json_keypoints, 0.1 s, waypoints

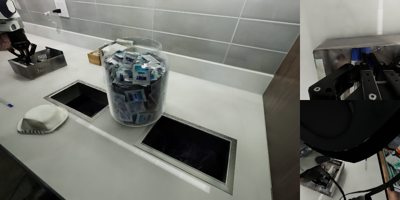R 490 446 48, -4 3 -100, 100 2 -4, 9. Camera 224 -541 395, 66 43 -61, 56 -83 3
{"arm": {"points": [494.3, 443.3, 167.6, 475.2, 446.2, 48.2, 504.3, 446.7, 47.1]}}

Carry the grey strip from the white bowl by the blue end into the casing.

{"arm": {"points": [493.6, 448.6, 172.9, 484.1, 448.7, 52.9, 504.1, 448.9, 53.0]}}
